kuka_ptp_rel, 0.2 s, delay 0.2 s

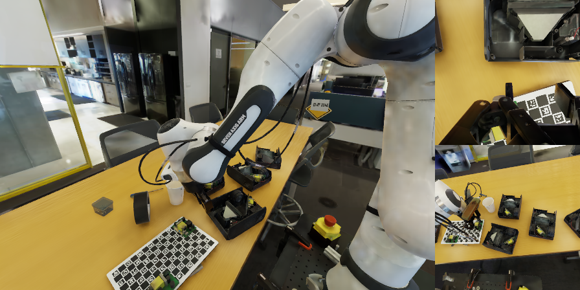R joints 0 15 20 -129 -26 129 -37, 469 114 123, -10 -30 -95, -96 26 2, 49. Camera 117 462 603, 59 -68 -42, -74 -67 4

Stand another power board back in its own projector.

PTP_REL {A1 6.87, A2 6.41, A3 -2.13, A4 8.29, A5 -3.57, A6 -7.98, A7 0.43}
GRIP(48.3)
